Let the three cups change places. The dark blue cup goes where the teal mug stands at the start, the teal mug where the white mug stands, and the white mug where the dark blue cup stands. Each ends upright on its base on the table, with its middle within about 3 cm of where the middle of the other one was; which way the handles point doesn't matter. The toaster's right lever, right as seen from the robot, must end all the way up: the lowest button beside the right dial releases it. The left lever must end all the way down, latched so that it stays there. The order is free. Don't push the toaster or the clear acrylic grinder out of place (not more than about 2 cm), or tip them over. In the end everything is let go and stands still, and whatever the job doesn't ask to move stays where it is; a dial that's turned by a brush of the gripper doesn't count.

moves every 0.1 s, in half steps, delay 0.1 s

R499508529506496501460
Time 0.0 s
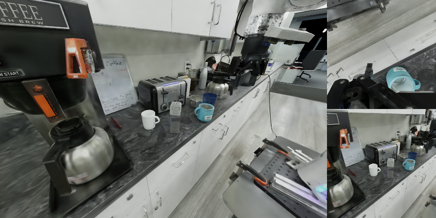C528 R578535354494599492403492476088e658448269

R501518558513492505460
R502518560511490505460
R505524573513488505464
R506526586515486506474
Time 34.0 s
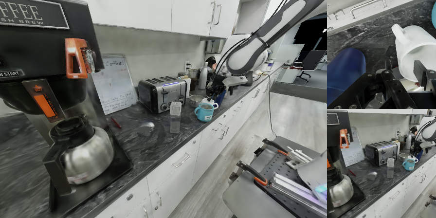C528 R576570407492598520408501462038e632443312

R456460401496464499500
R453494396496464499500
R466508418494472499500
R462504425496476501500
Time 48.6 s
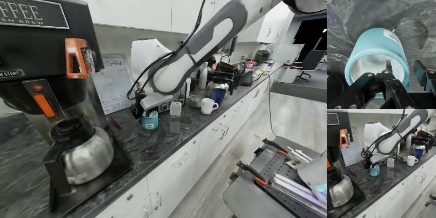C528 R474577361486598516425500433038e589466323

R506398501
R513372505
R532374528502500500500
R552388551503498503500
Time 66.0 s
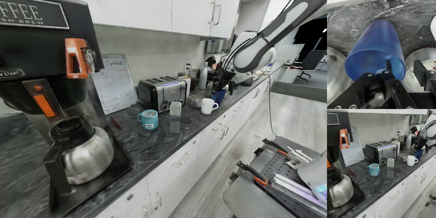C528 R587567421488594533415508448037e635443314

R499510496500498500465
R499500496500498502473
R499498496500498502476
R499498494500498502486
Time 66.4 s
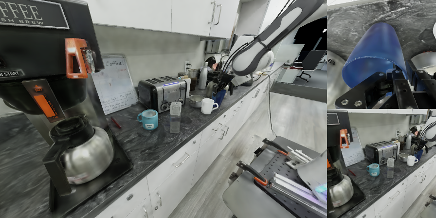C528 R587569422489594533415508449011e633443316

R499500494500498500494
R499500494500498500494
R499500494500498500494
R501500494
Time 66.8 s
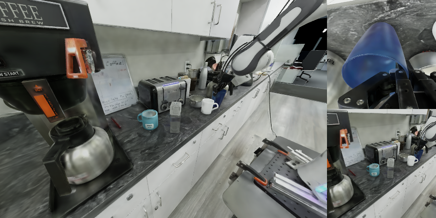C528 R587569421488594533415508448007e633443316

R503500497
R503500497
R503500497
R503468497
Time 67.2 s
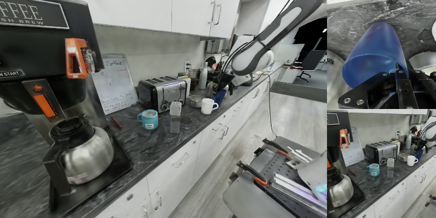C528 R587569421488594533415508447007e634443316

R503436497
R503438497
R503448497
R504468501
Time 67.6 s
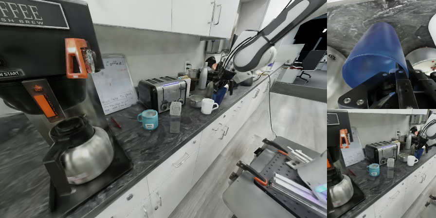C528 R587564421487593533415507447007e636442313

R506486501
R505494503
R505496503
R505494505
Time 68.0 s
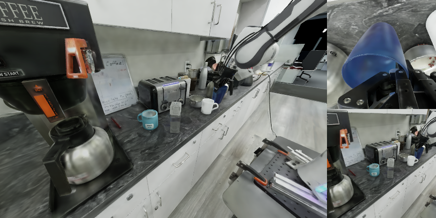C528 R587562420487594533416507447007e638442311

R503492507
R503492507
R501494504
hold
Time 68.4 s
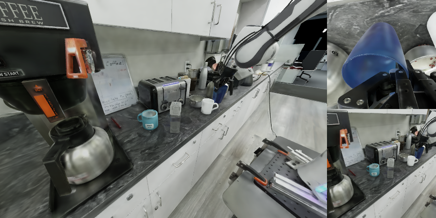C528 R587561421488594533416508447007e638442311

hold
hold
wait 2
R489468485
R480434471
